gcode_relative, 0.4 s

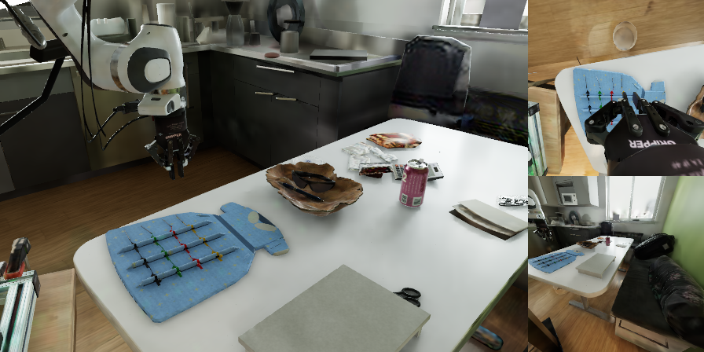R 396 417 139, 1 -1 -100, 98 22 0, 20. Camera 277 -510 572, 32 84 -44, 93 -36 0

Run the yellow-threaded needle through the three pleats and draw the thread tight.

G91 G1 X-5.1 Y-72.5 Z58.5 A0.0 B0.0 C0.0 S20.0
